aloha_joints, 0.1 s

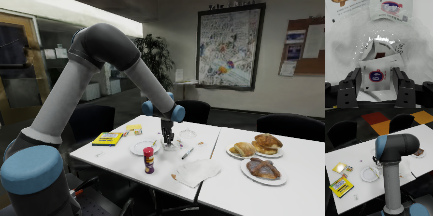R joints -191 -53 101 -139 -89 21, 633 19 44, 1 2 -100, -53 -85 -2, 40. Camera -94 -457 527, 78 55 -29, 56 -83 -3
[-3.332, -0.929, 1.770, -2.418, -1.552, 0.370, 0.48]

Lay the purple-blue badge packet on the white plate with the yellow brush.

[-3.328, -0.906, 1.761, -2.423, -1.570, 0.374, 0.48]
